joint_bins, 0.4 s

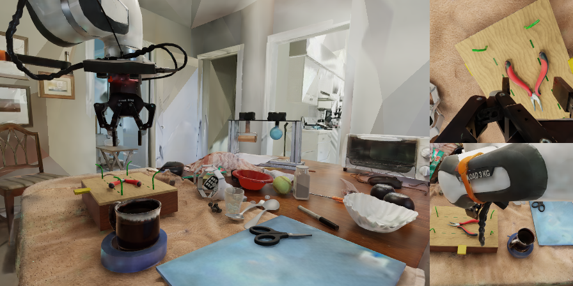R joints 18 -17 4 -153 -4 136 -34, 377 141 181, 2 -6 -100, -85 52 -4, 50. Camera 166 -401 233, 68 73 -9, 74 -68 3

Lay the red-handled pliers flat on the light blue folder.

135 141 131 136 131 131 111 150
